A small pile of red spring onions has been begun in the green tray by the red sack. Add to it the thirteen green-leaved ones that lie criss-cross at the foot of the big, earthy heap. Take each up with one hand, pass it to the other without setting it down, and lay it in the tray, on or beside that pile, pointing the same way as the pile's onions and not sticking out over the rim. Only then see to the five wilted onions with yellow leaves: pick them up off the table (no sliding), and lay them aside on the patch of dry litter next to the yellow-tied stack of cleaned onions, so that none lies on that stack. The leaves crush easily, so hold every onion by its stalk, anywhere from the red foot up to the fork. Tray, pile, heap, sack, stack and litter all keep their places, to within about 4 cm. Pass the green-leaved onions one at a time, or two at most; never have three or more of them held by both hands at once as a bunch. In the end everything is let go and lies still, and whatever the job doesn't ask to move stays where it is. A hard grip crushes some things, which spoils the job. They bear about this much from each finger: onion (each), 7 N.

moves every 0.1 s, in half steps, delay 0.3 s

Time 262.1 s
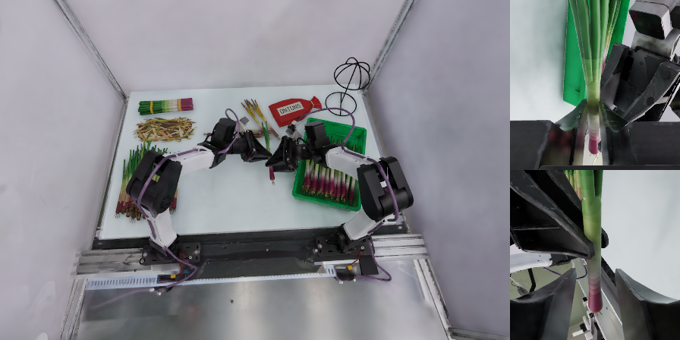C563 R513712365409541508541591504042 L514710377587542525543410501013

R500498498500500500469
R500498498500500500478
hold
hold
hold
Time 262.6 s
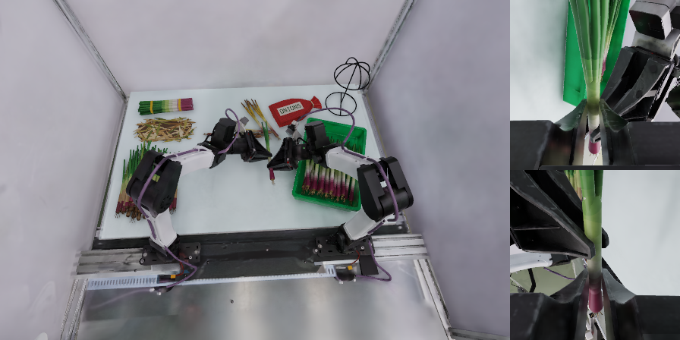C563 R513711365409541508541591504013 L514710377587542525543410501013

L500498500500500500522
L500498500500500500522
L500498500500500500516
hold
hold
hold
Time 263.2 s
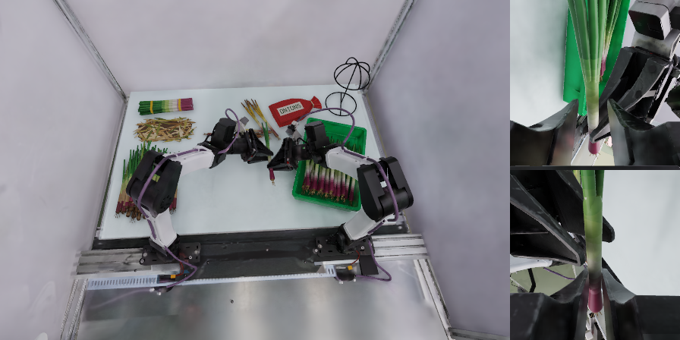C563 R513712365409541508541591503013 L514710377587542525543410501033

hold
L478490501
L454480503
R524500500500500498500 L443480508511506511500
R548500501500502494500 L445482510523512520500
R568502501499506480500 L459492511532520528500
R578502501500508466500 L469494516538524533500
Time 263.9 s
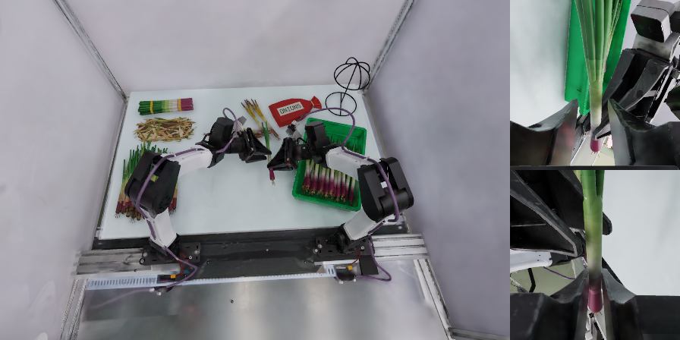C563 R513711365409541508541591504013 L511709379586543527544410502034

R578502499501510454500 L468498524540524535500
R576500501503510448500 L464504532542522537500
R582504503500512444500 L462510536540524539500
R588508502496514442500 L464516536539524541500
R590510502494514439500 L463522538535526542500
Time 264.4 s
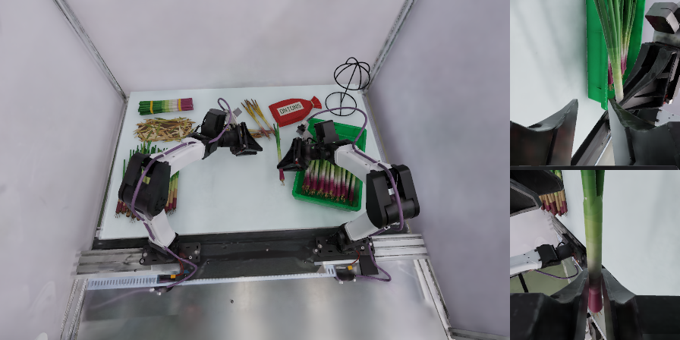C563 R524711364416553512554584500013 L503707382582550528556419482034

R590510500494514439500 L463534538531526542500
R592508498492514439500 L464542536527528544500
R594504500492514439500 L462544536527530544500
R596502500490516439500 L462540536527532544500
R596502500488516439500 L462536536527532544500
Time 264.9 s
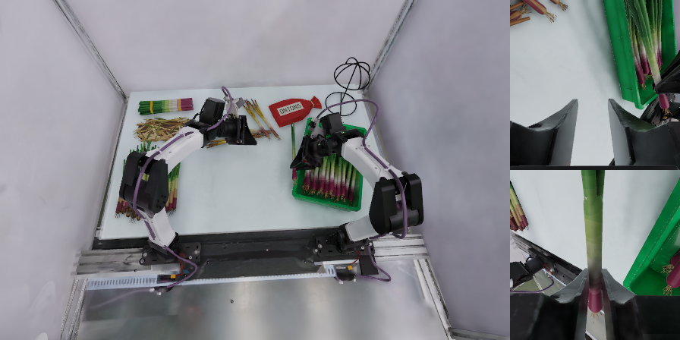C563 R537711364439577518577563494013 L498705389574559531566440455034

R596508498486516439500 L462534536525534544500
R598512499484514439500 L462534536523534544500
R594526498480514439500 L462534536521536543500
R592536498478516438500 L460536533519538543500
R578556499481512451500 L458536533517538543500
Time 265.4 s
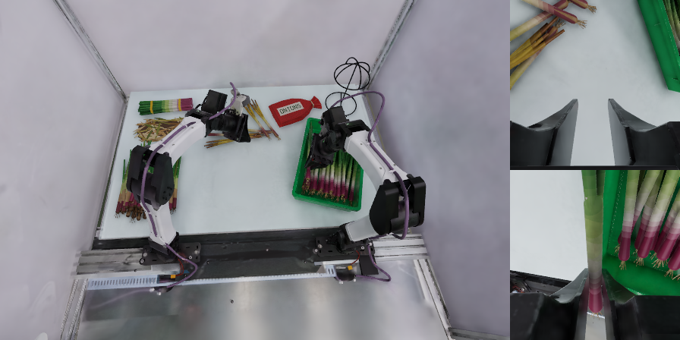C563 R550710364468593520592535484013 L493708395565569531567466434034

R566570500485510461500 L458536531515540543500
R546574501490508475500 L458534531513542541500
R534578500493506484500 L458534529513542541500
R524564506495504490500 L458534527511544541500
R517546513499504492500 L458536525509544541500
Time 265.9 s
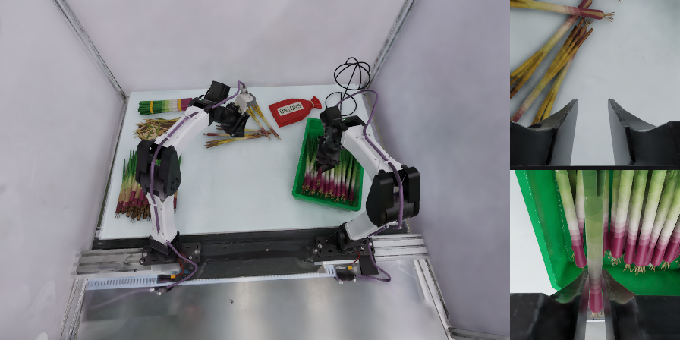C563 R561717364495599513597508477013 L488710403555578530556492418034

R515534515500504494500 L460536525507546541500
R515530511498504494500 L460540525505546538500
R516526505496504494500 L458544521503548538500
R516522503494504494500 L459548519501548538500
R516520503494504494500 L461554515499550538500
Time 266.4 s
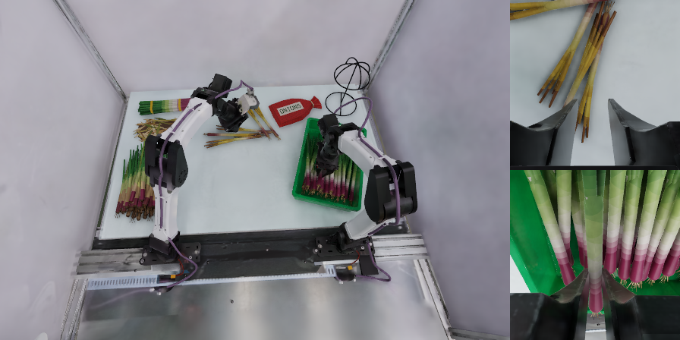C563 R563724364498599512597505477013 L483712410545585527534512407034

R516520499493504491500 L465556512500548536500
R516520499493504491500 L474550502496538528500
R516520499493504491500 L478548495493526520500
R514516499494504494500 L482542495493516514500
R510508501 L486542497493510510500
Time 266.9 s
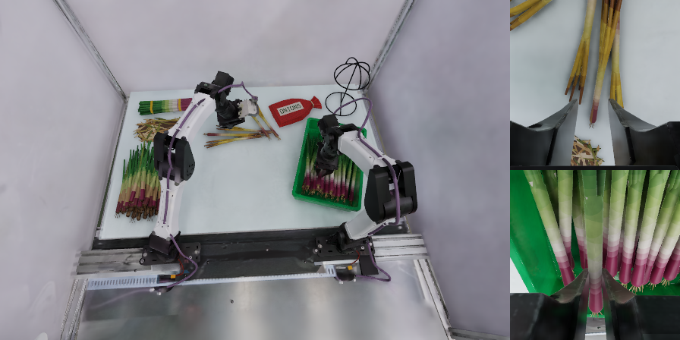C563 R563725364498599513597505476013 L477717415534591523505522403034

R506502500 L488544497493508508500
L488550497491506507500
L488556495491506507500
L488558497491504507500
L490554495490504505500
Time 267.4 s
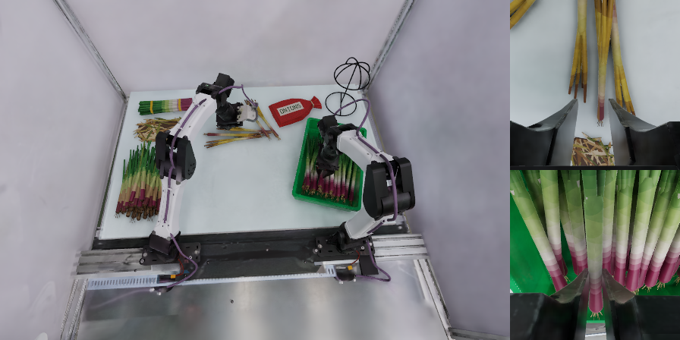C563 R565727364501599510597501475013 L476720416531593521494524403034

L492544495492502503500
L494540496492502503500
L494536496492500503500
L494534494492500503500
L494532494492500503500
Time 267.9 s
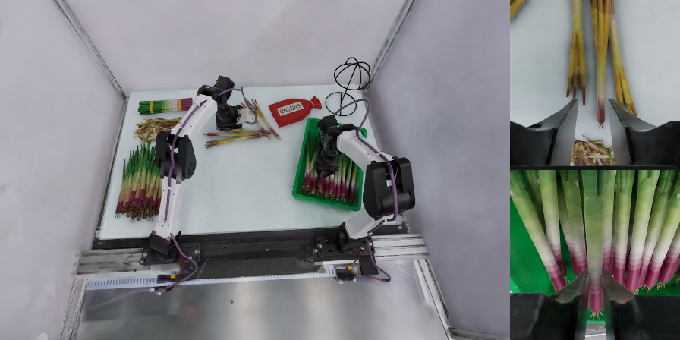C563 R565727364501599510597501475013 L475723416530593520492523403034

L494530494492500503500
L496524494494500502500
L496512494
L498500496
L500496498
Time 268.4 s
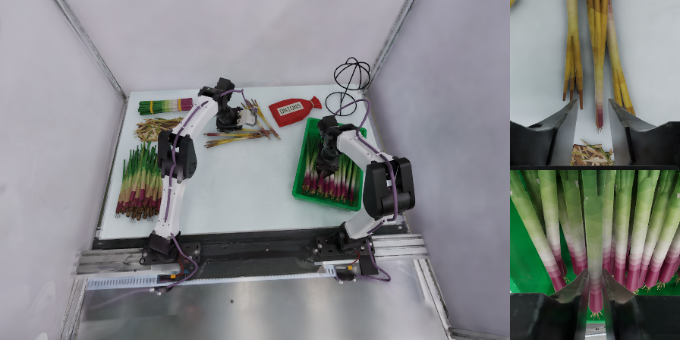C563 R565728364501599510597501475013 L474726416529594518491521403034

L502492500
L502492500
L502492500
L502492500
L502494500
L500494500
L502494500
L502494500
L500494500
L500494500
L500494500
L500494500
L500494500
L502494500
L500494500
R500498500500498502507 L490500505500500496490
R500498500500498500507 L477508513500500494490
R498486500500498500506 L473530514499500490493
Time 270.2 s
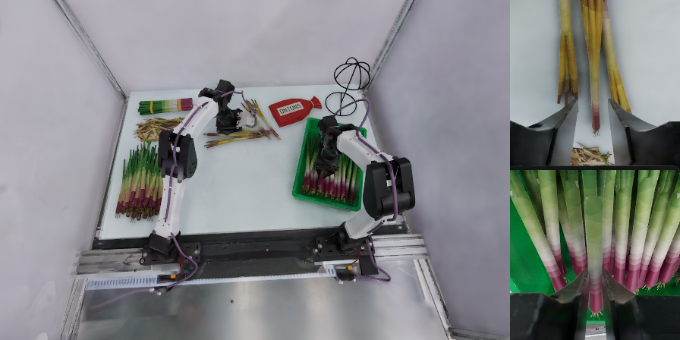C563 R565728364501599510597501475013 L474728415528595516491519402034

R498474500 L477548513501502490500
R498472500 L491544509501502492500
R498458500 L507532509503504492500
R498448504 L517514513507504492500
R498444506 L517514511504504494500
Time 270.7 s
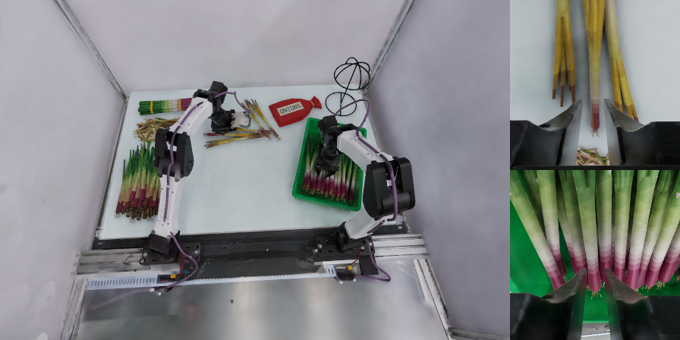C563 R565727364501600510597501474020 L468733416530594515493517402025

R498446504 L514518503
R498454500 L514516503
R498464496 L514516501
R500472498 L512520499
R498476498 L512524499
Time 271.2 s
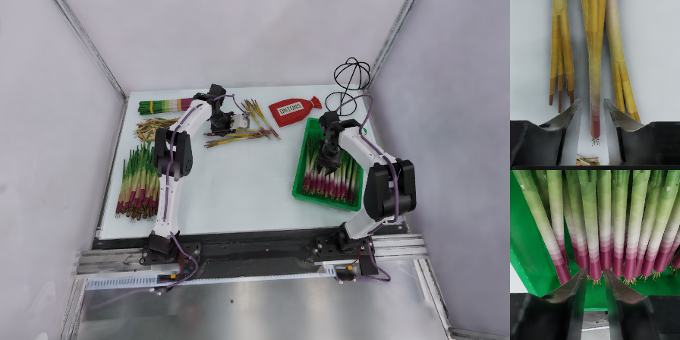C563 R565722365501599510597501474020 L468735417532593516493519402025

R498478502 L510524499
R498478504 L512524499
R498478506 L512526499
R498482506 L512528499
R498488502 L512526499
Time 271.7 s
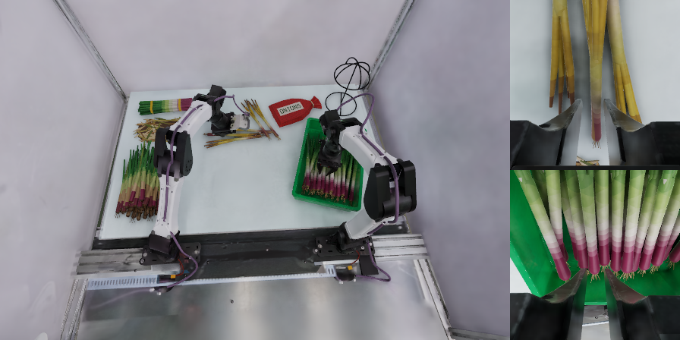C563 R565720364502600509597501474020 L468736418532593517493520402025

R498496498 L510524497
L510522497
L510522495
L512520497
L512520497
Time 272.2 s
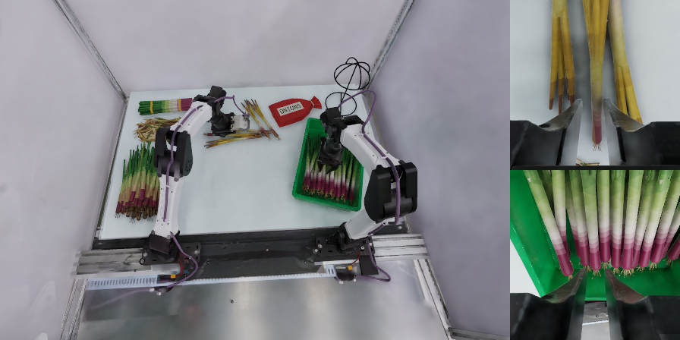C563 R565718364501599510597501474020 L468737418532593517493521402025

L508518497
L504518496
L502518496
L500518496
L500514498
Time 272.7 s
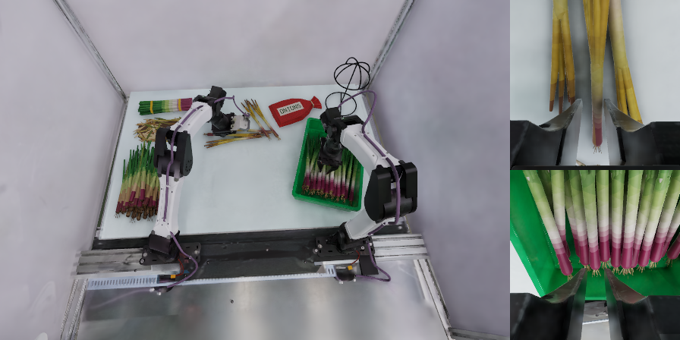C563 R565718364501599510597501474020 L469738418533593518493521402025

L500510498
hold
hold
L500502498500500500486
L500502498500500500486
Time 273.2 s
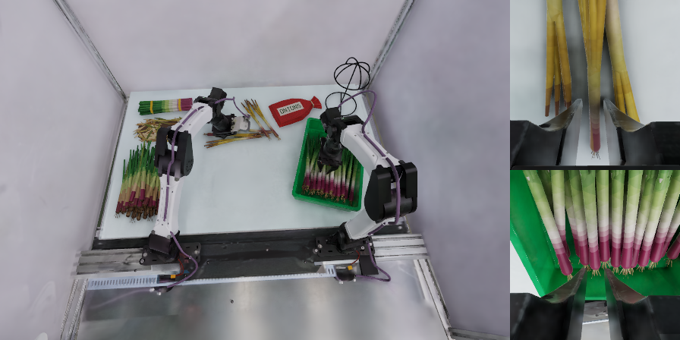C563 R565718364501599510597501475020 L469739418533593516493520402025

L500502500500500500489
hold
hold
hold
L500488502
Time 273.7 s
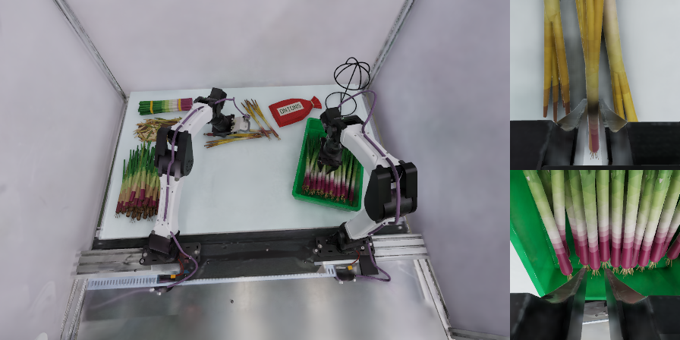C563 R565718364501599510597501475020 L469740417533593516493519402012

L500476502
L500454502
L500432502
L496412502500494500500
L490406499498488500500
L482420493490472501500
L475434488486458501500
L469452486482446503500
L461470481478440505500
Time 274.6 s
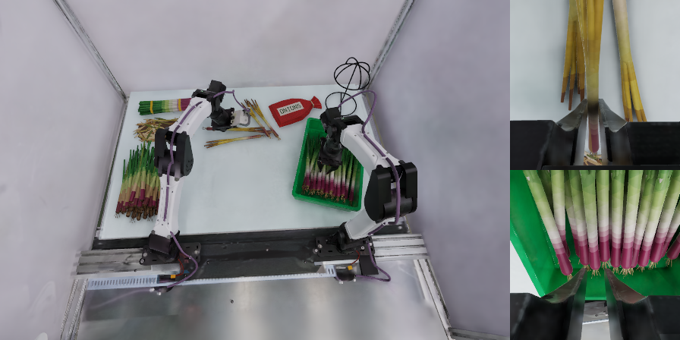C563 R565718364501599510597501475020 L470730419534592518494521402012

L453478483476436506500
L447478486478434505500
L441478486480432505500
L439478486482430505500
L441480488484430505500
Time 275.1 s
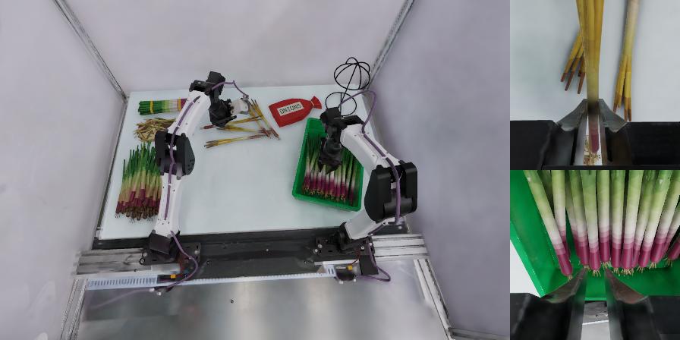C563 R565718364501599510597501475020 L468723419530594518519513403012

L444482492486432505500
L444484492488432505500
L444484492488432505500
L443484490490432503500
L444482494490432503500
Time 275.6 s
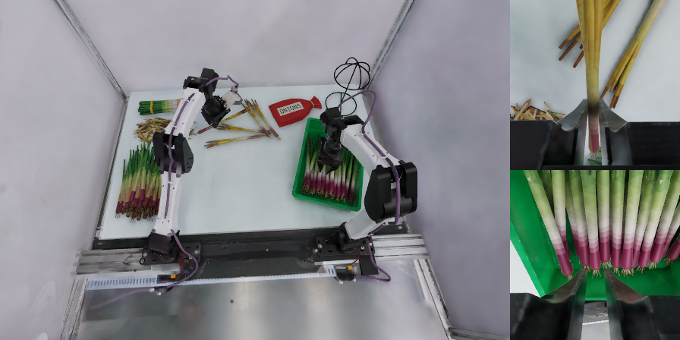C563 R565718364501599510597501475020 L460722419523596518552504414012

L444484492492432503500
L444482494492432505500
L446484492492432505500
L446482492492432505500
L446484492494430504500
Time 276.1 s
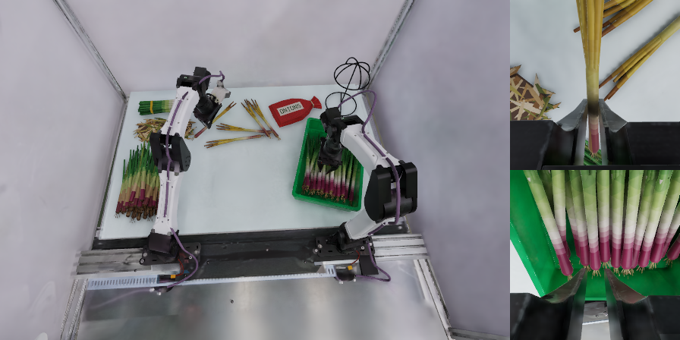C563 R565718364501599510597501475020 L453722419517597519578499437012

L445484490494430504500
L445482490496430504500
L444478494498430506500
L446474494500432506500
L446468496502432506500
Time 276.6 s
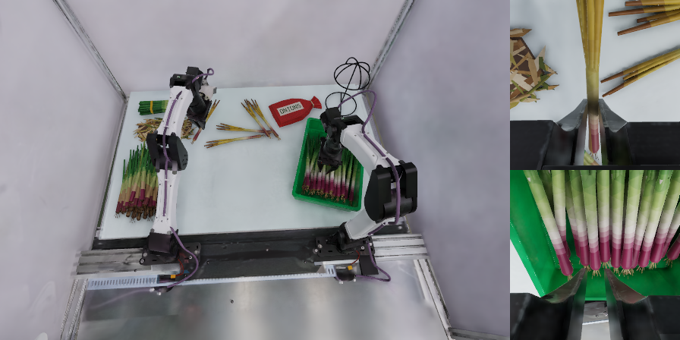C563 R565718364501599510597501475020 L446723418510598518595496469012

L446468496502432506500
L444468494502430506500
R493482510504494500515 L442468494502430506500
R487466519508488499515 L442468494504430506500
R471466542510482499511 L444468492504432506500
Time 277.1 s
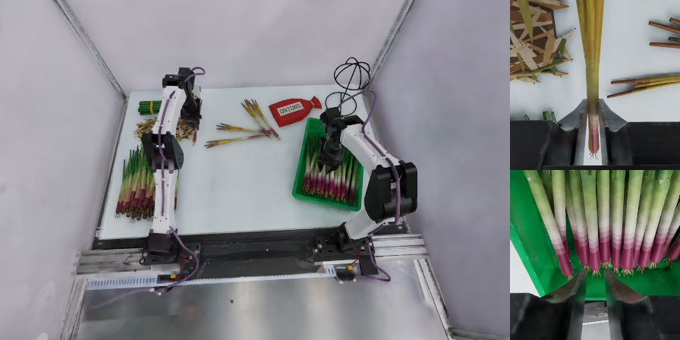C563 R565718364501599510597501475020 L439724418504598517600496504012

R459478551510476497500 L444468492505432508500
R452500555506474494500 L444454498511432509500
R452510557507474492500 L442444502513430511500
R451508567513476493500 L442436504517430511500
R453504577518476495500 L439436508517430511500
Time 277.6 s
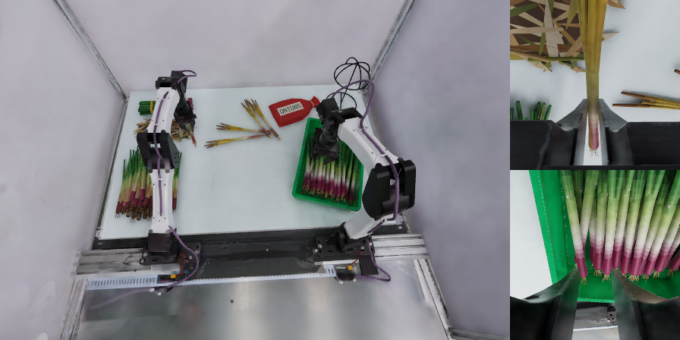C563 R560712372499598518598504483034 L432728417497599512592498539012

R453502581520476495500 L442436504519430511500
R454502583520476495500 L442438504519432511500
R452504585520474495500 L440440502519432513500
R452504585520474495500 L439440506521432513500
R450504583520474497500 L439446508521430513500
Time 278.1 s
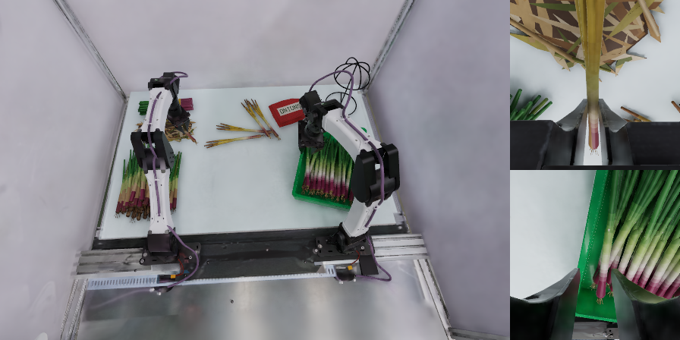C563 R549714384496597523600505499034 L424728417491599510573499569012

R450502583522474497500 L439452506519430513500
R448502583522474499500 L439456508521430515500
R446500583522474499500 L441460508521432515500
R444500584520474501500 L445464508521432517500
R442500584520474501500 L447464513523432518500
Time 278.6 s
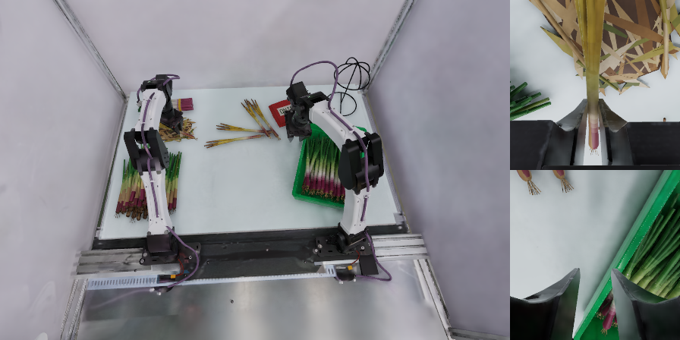C563 R539716399491595531599504516034 L417729416485598509544498590012

R440502582520472503500 L451476517523438518500
R439502578518472505500 L455486517521444517500
R437502578518470507500 L458492521519458515500
R435502578518470507500 L462496524517472515500
R452502553514478505500 L465488520515482513500
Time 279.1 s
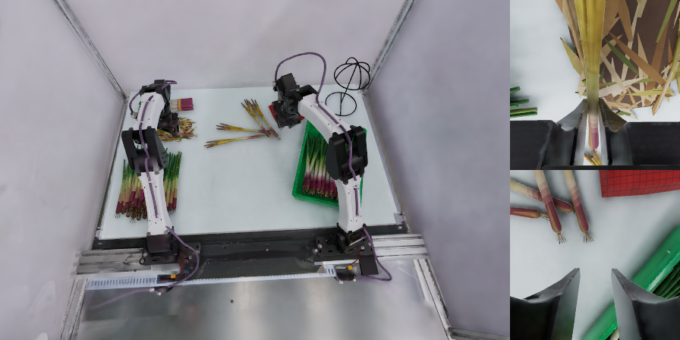C563 R529716415486591539595502530034 L413734416479598506512496599012

R457512543512480505500 L467488512511486513500
R462518534510482505500 L469484508509488513500
R459516541512482507500 L469480508507490513500
R466512534510486507500 L470478506507490513500
R474516524508488505500 L469478508507492513500
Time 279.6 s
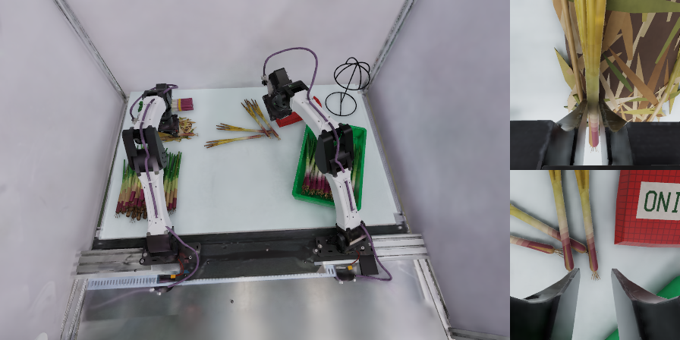C563 R521719426478587543590501543034 L411738419477597508501492600012

R479516517508492505500 L469480508507492513500
R481514517508492505500 L469480508507492513500
R481520515506494504500 L469482508507492513500
R483528509504494504500 L469482508507492513500
R486534505 L469482508507492513500
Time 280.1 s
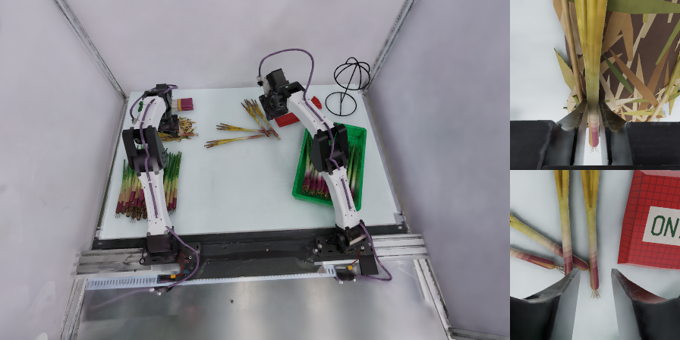C563 R518722431474586544587501549034 L411739419477597508501492600012

R488536505 L469482508507492513500
R488534505 L469484508507492513500
R490528503 L471484508507492513500
R490526501 L471484508507492513500
R492522497 L469484508505492512500
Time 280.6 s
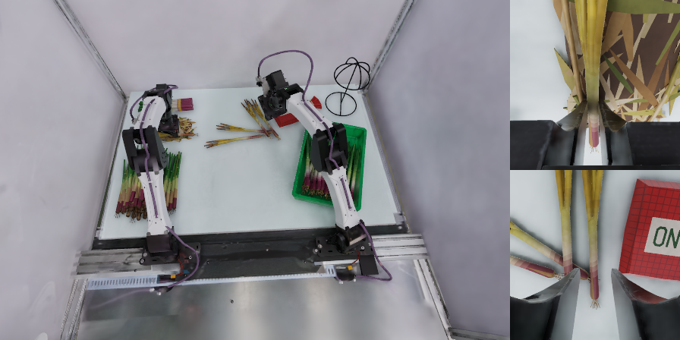C563 R516724433472584546587502550034 L411739419477597508501491600012

R492518497 L471484508505492512500
R492518497 L471484508505492512500
R492520497 L471484508505492512500
R494518496 L476484504503494510500
R494512498 L482486501504496506500
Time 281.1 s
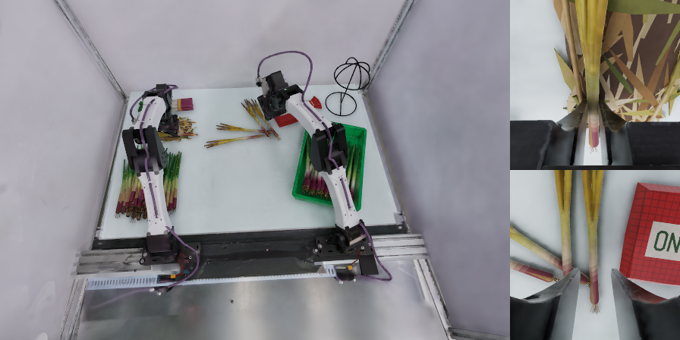C563 R516725433471584546586502550034 L411739419476597509500491600012

R496506498 L492488499
L502488498
R500496502 L508490497
L512490497
L512490497
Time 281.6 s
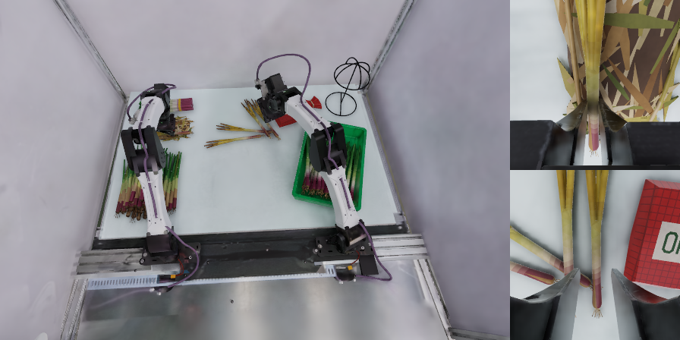C563 R515728433471584545586502551034 L406738420470595510497488599012

L512490497
L512492497
L510496495
L510502495
L508506495496502496500
L506506496
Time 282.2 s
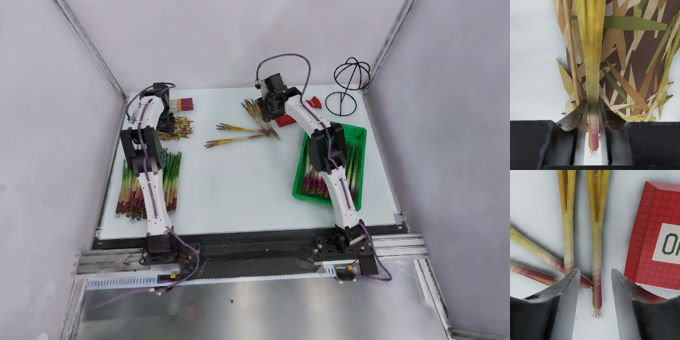C563 R515728433471584546586502551034 L406736420469594511497487599012

L504506496
L502506500
L500504500
L500504502
L500504502
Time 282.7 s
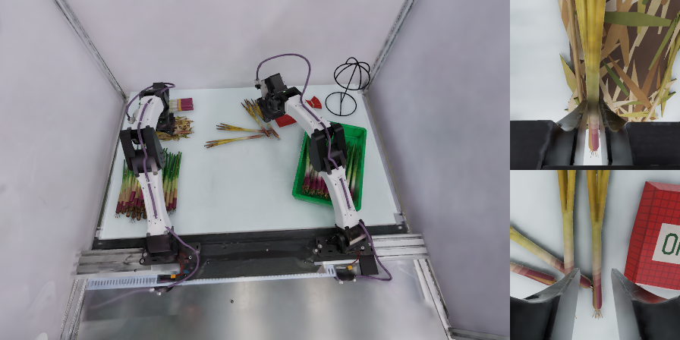C563 R515728433471584546586502551034 L407736420471595511497488599012

L500504502
L498504504
L498504504
R502514498500500500494 L500504504500500500508
R504528496500498500494 L500504502500500500508
R504544496500498500495 L500496496498500500507
R502544502 L501486490
R495522510508500503500 L501466482
